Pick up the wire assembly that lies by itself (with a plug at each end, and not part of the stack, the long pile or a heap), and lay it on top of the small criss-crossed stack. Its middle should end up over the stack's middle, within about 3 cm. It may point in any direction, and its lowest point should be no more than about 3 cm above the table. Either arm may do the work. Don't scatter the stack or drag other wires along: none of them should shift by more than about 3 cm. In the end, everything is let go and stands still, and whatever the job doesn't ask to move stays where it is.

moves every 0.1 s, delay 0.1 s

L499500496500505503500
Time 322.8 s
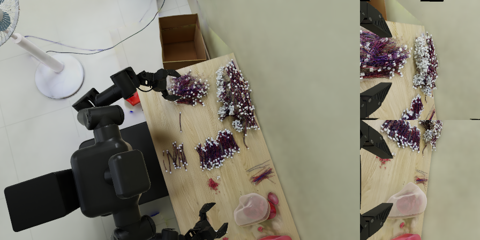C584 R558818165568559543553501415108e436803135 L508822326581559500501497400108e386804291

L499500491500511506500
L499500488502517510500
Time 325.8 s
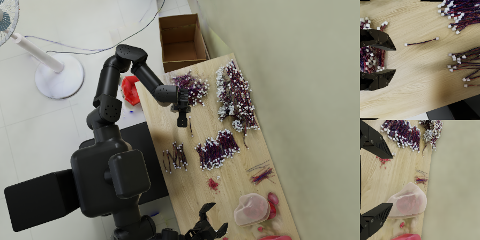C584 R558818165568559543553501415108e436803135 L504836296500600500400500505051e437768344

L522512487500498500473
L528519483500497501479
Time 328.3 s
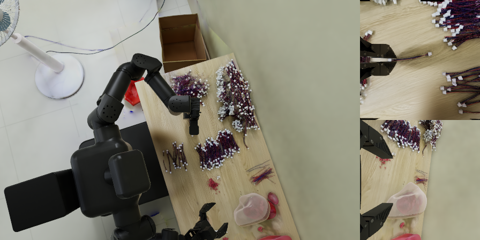C584 R558818165568559543553501415108e436803135 L517844288499600500400499501007e452774337

L503491500e503491503
L500498500e502494502
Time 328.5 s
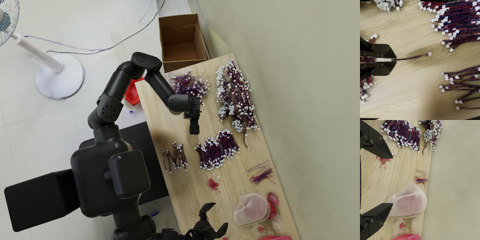C584 R558818165568559543553501415108e436803135 L517840287500600500400500501007e453772337

L501498501
hold
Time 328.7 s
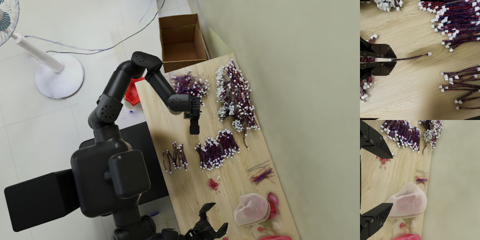C584 R558818165568559543553501415108e436803135 L517840288500600500400500501007e453771338

hold
L497492490500505500493
L495486480500509500493
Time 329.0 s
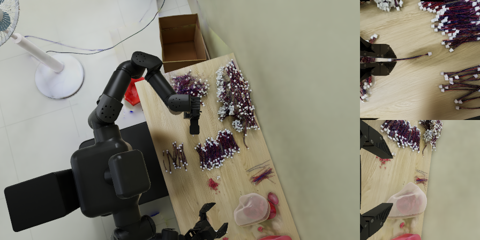C584 R558818165568559543553501415108e436803135 L517840287500600500400500502007e454771337

L492485464500516499493
L488487454500520499493e523491492
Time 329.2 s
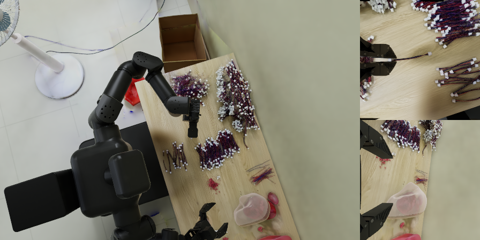C584 R558818165568559543553501415108e436803135 L516837282500600501400500510007e456770337

L485492448499522500493e528491487
L486496449500521500493
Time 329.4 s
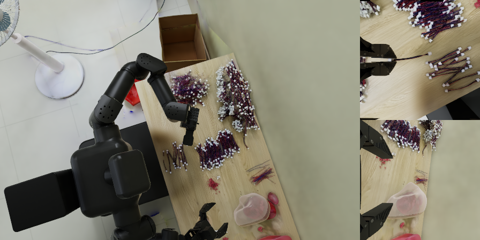C584 R558818165568559543553501415108e436803135 L513835272500600500403500524007e460769335

L485503448500521500493
L485506448500522500493
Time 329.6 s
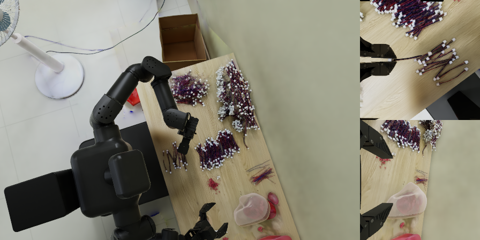C584 R558818165568559543553501415108e436803135 L511834262500600500408501538007e466769331

L486513457501520500493e528495477
L489519465501517500493e525493479
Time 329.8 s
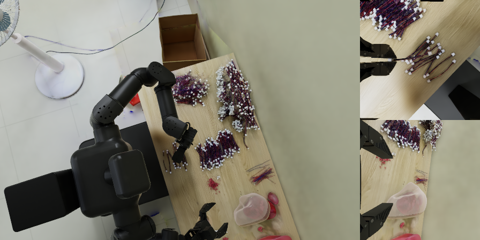C584 R558818165568559543553501415108e436803135 L508836251501600499415501552007e472770326

L493521479501509500493
L495521486
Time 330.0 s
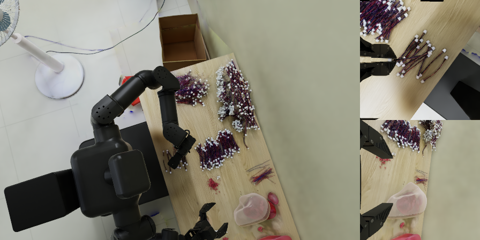C584 R558818165568559543553501415108e436803135 L506839244501600500420501561007e476769322

L497518492
L497515494
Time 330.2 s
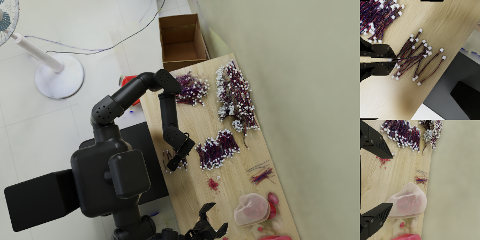C584 R558818165568559543553501415108e436803135 L505843242501600500421501561007e477771320

L499510497e505497496
L499507498e506494497
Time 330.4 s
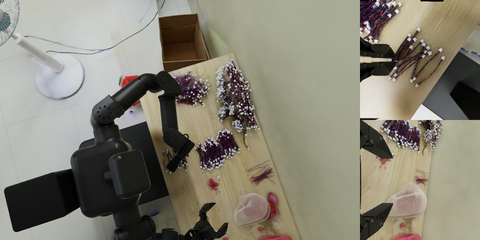C584 R558818165568559543553501415108e436803135 L504846241501600499421501561007e477772318

L502503501
L500502501
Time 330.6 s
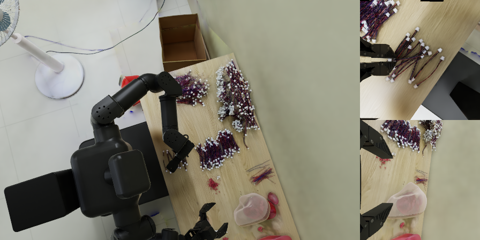C584 R558818165568559543553501415108e436803135 L504847240501600500421501561007e478771318

hold
hold
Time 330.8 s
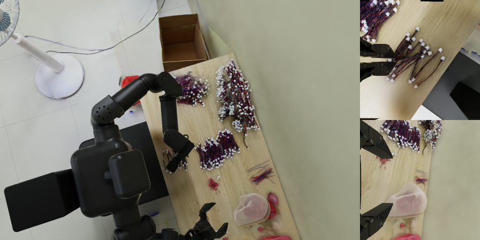C584 R558818165568559543553501415108e436803135 L505847240501600500421501561007e478771318

hold
L500500501500500500516
L500500500500500500516
L500500500500500501513
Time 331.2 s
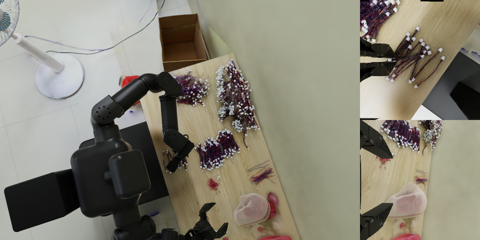C584 R558818165568559543553501415108e436803135 L505847240501600500421501561012e479771318

L500500500500500501505
hold
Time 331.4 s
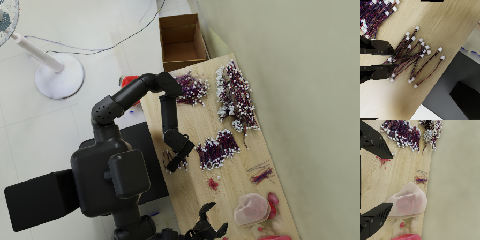C584 R558818165568559543553501415108e436803135 L504847240500600500421500561020e479770318

hold
hold
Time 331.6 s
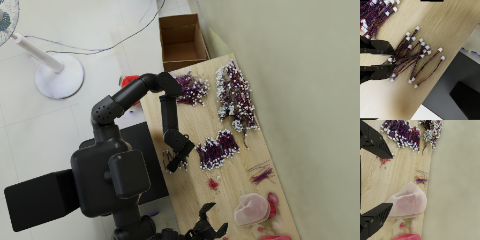C584 R558818165568559543553501415108e436803135 L504847241500600500421500561021e479770318

L501491500500500500539
L500482500500500500539
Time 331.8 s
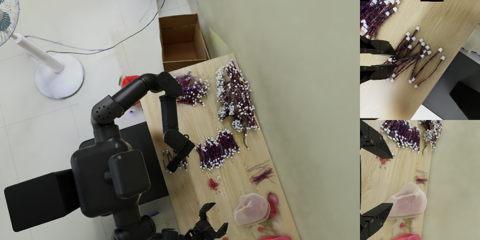C584 R558818165568559543553501415108e436803135 L504847241500600500421500561025e479770318

L501467499500500499540
L500457500500500499540
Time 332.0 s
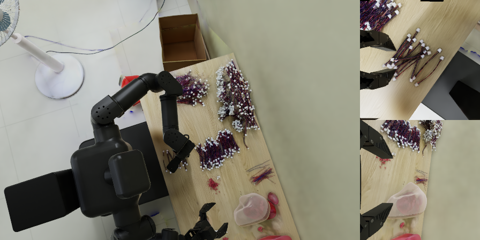C584 R558818165568559543553501415108e436803135 L504842241500600500421499561053e479768318

L502454499499500499540
L501456499499500499538e510467503
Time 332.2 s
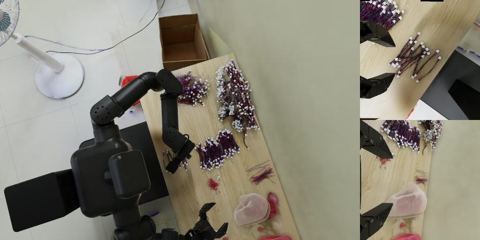C584 R558818165568559543553501415108e436803135 L504834241500600500421500561076e481764319

L502473499500500499524e508474501
L504489500501501498512
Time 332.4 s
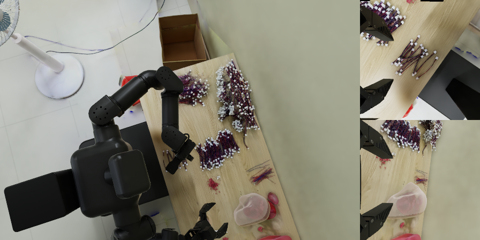C584 R558818165568559543553501415108e436803135 L504826240500600500421500561099e482759319

hold
hold
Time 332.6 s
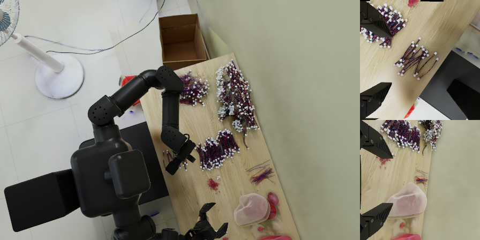C584 R558818165568559543553501415108e436803135 L505824240501600500421500561107e483757319

hold
hold
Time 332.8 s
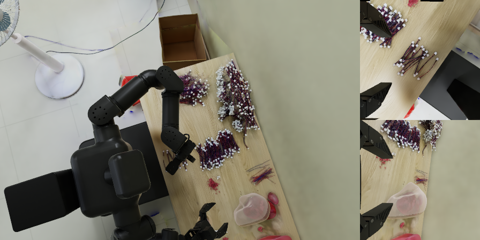C584 R558818165568559543553501415108e436803135 L505824240501600500421500561108e483757319

hold
hold
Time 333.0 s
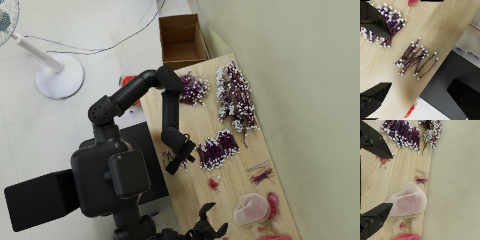C584 R558818165568559543553501415108e436803135 L505825240500600500421500561108e483757319

hold
hold
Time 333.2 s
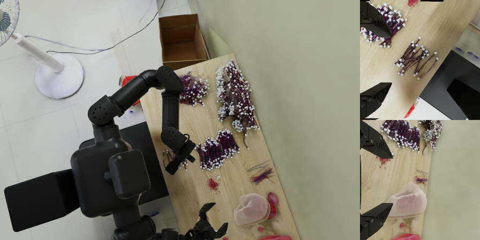C584 R558818165568559543553501415108e436803135 L505825240500600500421500561108e483757319

hold
hold
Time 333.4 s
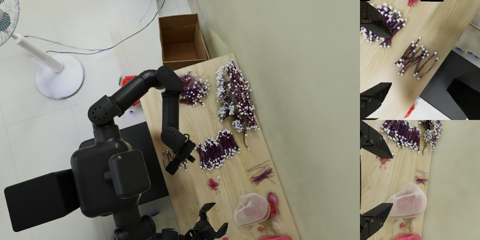C584 R558818165568559543553501415108e436803135 L505825240500600500421500561108e483757319

hold
hold
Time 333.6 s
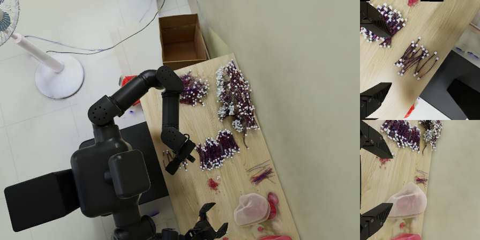C584 R558818165568559543553501415108e436803135 L505825240500600500421500561108e483757319

hold
hold
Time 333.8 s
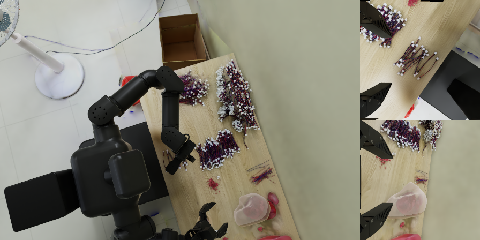C584 R558818165568559543553501415108e436803135 L505825240500600500421500561108e483757319

done
